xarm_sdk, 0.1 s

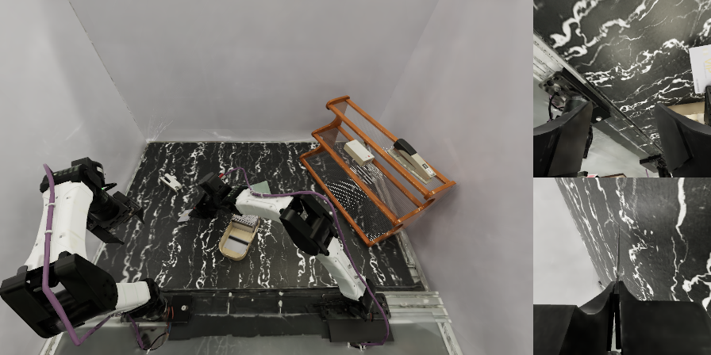R 296 236 87, 28 69 -66, -25 -61 -75, 0. L 187 384 179, 7 12 -99, 85 -52 0, 68. Camera -110 -20 812, 62 -2 -79, -1 -100 1
right.set_servo_cartesian([296.2, 236.3, 87.1, -131.5, -0.1, -22.2])
right.set_gripper_position(4)
left.set_servo_cartesian([187.5, 384.2, 178.7, 179.9, -7.8, 58.6])
left.set_gripper_position(631)

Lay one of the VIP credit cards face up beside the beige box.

right.set_servo_cartesian([299.9, 236.0, 59.5, -132.2, -0.2, -22.2])
right.set_gripper_position(0)
left.set_servo_cartesian([187.6, 384.2, 178.8, 179.9, -7.8, 58.5])
left.set_gripper_position(632)
